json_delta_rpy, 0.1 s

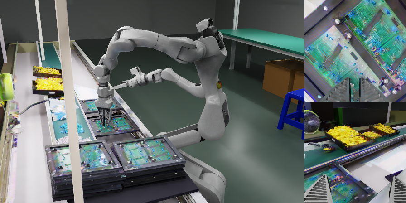R 512 -250 108, 94 -4 -33, -4 -100 2, 118. L 376 197 10, 0 1 -100, -100 -1 0, 16. Base. Camera -533 1759 806, 34 -88 -34, -93 -36 0

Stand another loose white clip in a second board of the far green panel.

{"left": {"position": {"x": 3.4, "y": -1.8, "z": 0.3}, "rotation": {"roll": -0.2, "pitch": -0.5, "yaw": -1.5}}}
